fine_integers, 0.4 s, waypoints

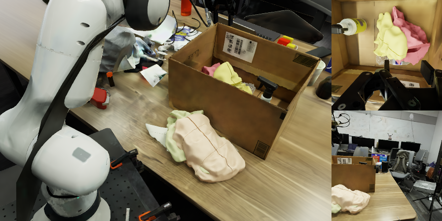R 665 290 387, 6 -16 -98, -36 92 -17, 55. Camera 41 -386 845, 35 61 -71, 87 -50 0
66515,29030,38671,-5715,30438,-2673,5460

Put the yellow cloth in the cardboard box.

done
